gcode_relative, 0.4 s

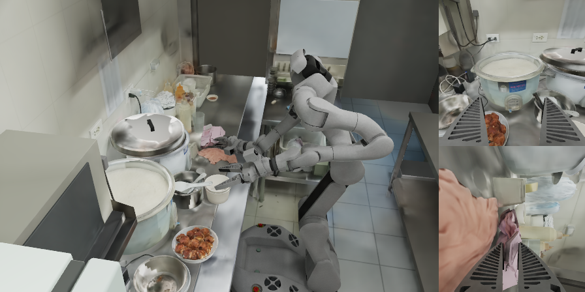R 449 -407 65, 81 -52 -28, 24 -15 96, 29. L 330 267 333, 92 2 -39, 1 -100 -3, 119. Camera 134 1563 1402, 12 -82 -56, -99 -15 0

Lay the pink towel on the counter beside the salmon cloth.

T1 G91 G1 X-5.4 Y-6.9 Z30.6 A-3.1 B-5.2 C0.4 S25.5
